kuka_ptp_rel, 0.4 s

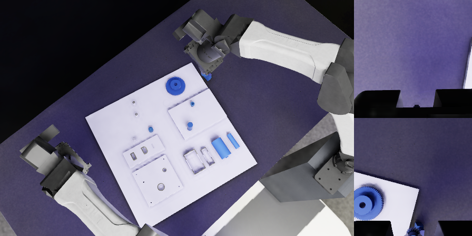R joints 13 129 111 -50 5 11, 475 -142 64, 38 1 -93, 3 -100 1, 12. L joints 9 130 108 -42 3 8, 501 328 48, 44 1 -90, 1 -100 -1, 7. Camera 236 198 880, 22 -20 -95, -68 -73 0

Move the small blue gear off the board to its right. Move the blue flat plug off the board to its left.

R: PTP_REL {A1 -9.21, A2 -1.42, A3 -9.33, A4 8.31, A5 -3.54, A6 -8.32}
R: GRIP(0.0)
L: PTP_REL {A1 -0.02, A2 0.75, A3 -1.37, A4 1.85, A5 0.03, A6 -0.07}
L: GRIP(0.0)
